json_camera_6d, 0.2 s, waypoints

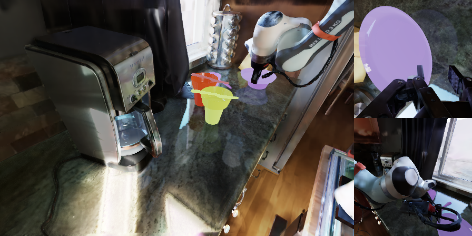R 398 -199 860, 28 36 89, -42 88 -22, 40. Camera 450, 1 -80 -61
{"arm": {"position": [0.398, -0.199, 0.860], "rotation": [0.863, 0.313, -0.397, -0.420, 0.881, -0.219], "gripper": 0.040}}

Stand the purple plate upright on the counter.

{"arm": {"position": [0.404, -0.196, 0.889], "rotation": [0.861, 0.313, -0.401, -0.417, 0.885, -0.207], "gripper": 0.040}}
